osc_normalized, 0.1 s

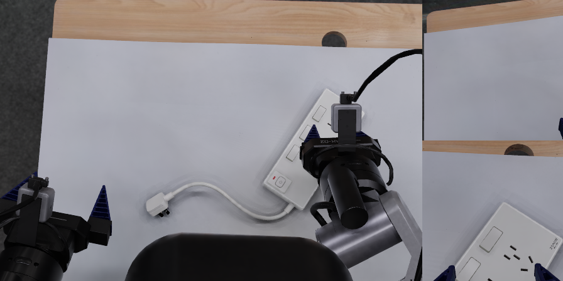R 364 -202 118, 69 5 -72, 8 -100 0, 56. L 245 211 220, 81 -14 -57, -17 -99 0, 103. Camera 131 -7 1236, 18 1 -98, 3 -100 0

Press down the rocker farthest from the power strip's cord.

[-0.095, -0.013, 0.090, -0.005, -0.068, -0.007, -0.88, 0.000, 0.000, 0.000, 0.000, 0.000, 0.000, -1.00]
